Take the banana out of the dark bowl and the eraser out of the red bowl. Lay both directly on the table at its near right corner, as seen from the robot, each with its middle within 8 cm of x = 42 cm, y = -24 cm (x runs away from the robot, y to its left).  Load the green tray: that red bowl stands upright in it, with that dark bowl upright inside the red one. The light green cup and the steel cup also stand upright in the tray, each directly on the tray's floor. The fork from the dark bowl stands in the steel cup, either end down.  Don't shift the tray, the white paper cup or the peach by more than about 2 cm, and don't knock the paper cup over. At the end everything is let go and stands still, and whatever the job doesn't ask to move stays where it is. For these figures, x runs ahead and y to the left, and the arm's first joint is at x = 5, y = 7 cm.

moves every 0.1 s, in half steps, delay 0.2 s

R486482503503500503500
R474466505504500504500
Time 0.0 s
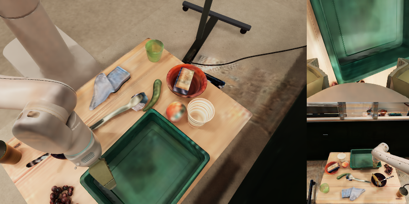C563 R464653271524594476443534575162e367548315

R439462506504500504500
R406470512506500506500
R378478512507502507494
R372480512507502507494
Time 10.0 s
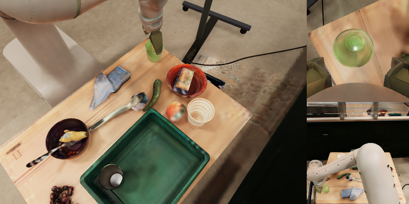C563 R499659399508600503461501592147e433541342

hold
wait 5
R503520500
R506542503
R503552503
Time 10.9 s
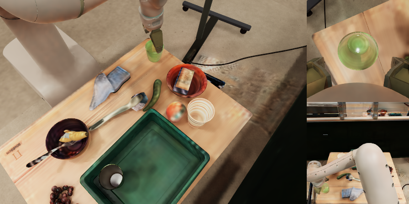C563 R500661399508600503460500592147e436543343

R501550501
R500540500
R499532499
R499518499500502500460
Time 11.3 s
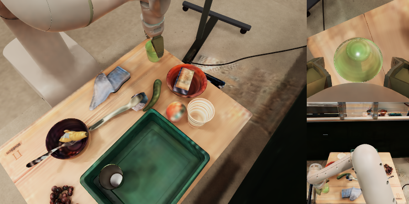C563 R501669400508600503460500592147e439547343

R499510499500502500460
R499504499499500501460
R497504497499500501460
R497502497499500501460
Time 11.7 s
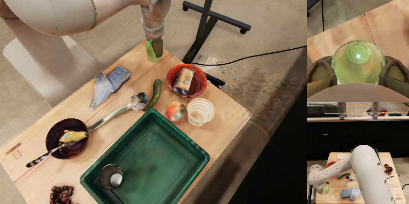C563 R501671400508600503461500592102e440548343

R497502497500500500460
R497502497500500500460
R497502497
R497502497
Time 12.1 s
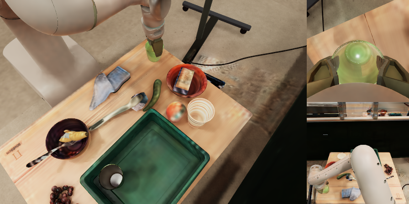C563 R501671400508600504461500592102e440548343

R497502497
R497502497
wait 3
R499480496
R499460496
R505430479499502499490
R506410463500504497490
R506416419502508496490
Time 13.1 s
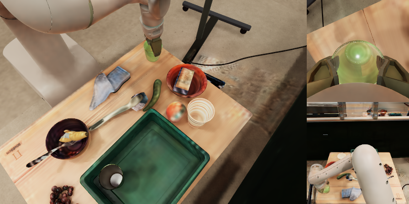C563 R499665398506600503461500592102e435545341

R502430387502508496490
R499450363500510497490
R499460360500510497490
R496464360500510497490
